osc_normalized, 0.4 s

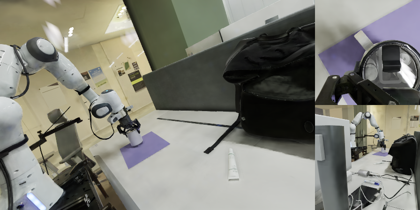R 499 300 73, 15 20 -97, 76 -65 -1, 85. Camera 197 -704 415, 48 85 -21, 76 -52 -38

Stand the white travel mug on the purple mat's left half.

[0.000, -0.001, 0.003, -0.006, -0.003, 0.000, -0.02]
